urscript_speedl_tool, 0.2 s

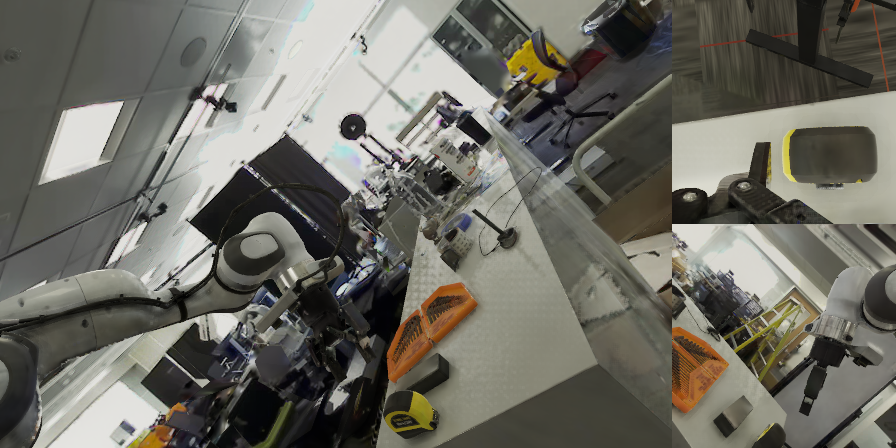R -227 250 660, -20 89 -40, -85 5 53, 88. Camera 408, -8 7 99, 66 75 0

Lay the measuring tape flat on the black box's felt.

speedl(in_tool([-0.020, 0.001, 0.046, -0.02, 0.06, -0.07]), a=5)
rq_move(1)
